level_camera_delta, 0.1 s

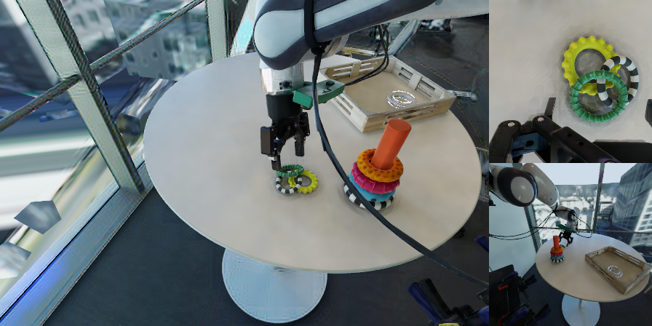R 102 465 440, 14 90 -42, -68 -22 -70, 88. Camera 499, 0 72 69, 100 1 0

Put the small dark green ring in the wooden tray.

R501506497500498503500
